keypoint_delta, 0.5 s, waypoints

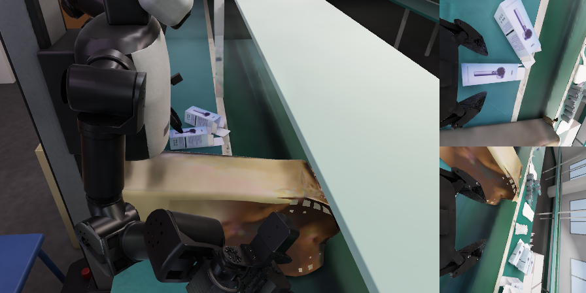R 175 601 380, 72 59 36, 44 1 -90, 92. L -154 754 1162, 55 82 -12, 16 -24 -96, 92. Camera 818, 0 58 81, 100 0 0

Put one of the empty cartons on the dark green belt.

L513520498499502505500500496
